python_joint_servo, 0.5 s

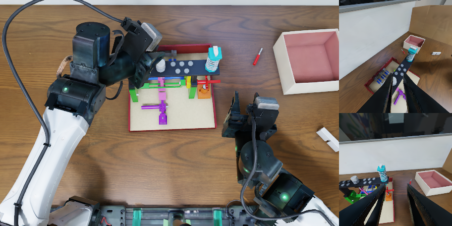R joints 49 41 33 -4 50 14, 266 -150 298, 99 -6 -13, -7 -100 -5, 44. L joints -17 79 75 -26 30 16, 367 52 326, 58 -69 -44, -77 -64 0, 21. Camera 24 27 900, 32 0 -95, 0 -100 0
right.servo_j([0.847, 0.721, 0.580, -0.066, 0.876, 0.243])
right.gripper.move(0.044)
left.servo_j([-0.305, 1.371, 1.309, -0.458, 0.529, 0.280])
left.gripper.move(0.021)

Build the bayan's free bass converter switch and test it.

right.servo_j([0.490, 1.122, 0.511, 0.057, 0.740, 0.436])
left.gripper.move(0.022)
